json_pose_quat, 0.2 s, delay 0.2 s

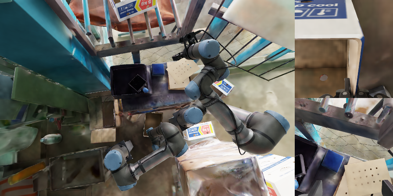R 374 -375 1039, 45 -3 -89, -2 -100 3, 87. L -41 14 132, 26 39 -88, -83 55 0, 5. Camera 83 9 1886, 17 -9 -98, -47 -88 0
{"right": {"position": [0.374, -0.375, 1.039], "rotation": [0.017, 0.973, -0.004, 0.230], "gripper": 0.087}, "left": {"position": [-0.041, 0.014, 0.132], "rotation": [0.215, -0.458, 0.855, 0.114], "gripper": 0.005}}

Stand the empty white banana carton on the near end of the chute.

{"left": {"position": [-0.041, 0.014, 0.165], "gripper": 0.000}}
